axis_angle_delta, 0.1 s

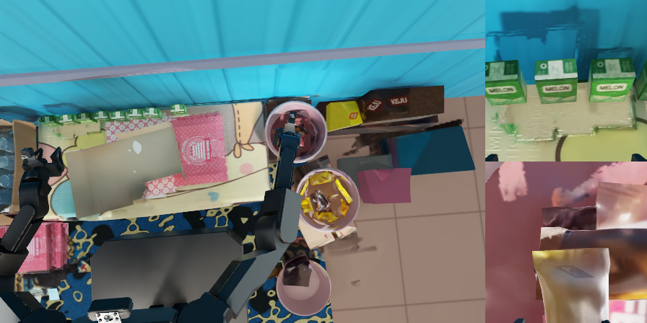R 556 -512 6, 33 -9 -94, -27 -96 0, 32. L 534 324 201, 82 0 -57, -1 -100 -1, 59. Camera 342 -328 1377, 9 0 -100, -8 -100 -1

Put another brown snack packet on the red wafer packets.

right position: -0.2 -0.3 0.2; rotation: -0.82 -0.48 -0.31 0.2; gripper: 3.3
left position: 0.0 0.0 0.0; gripper: 6.0
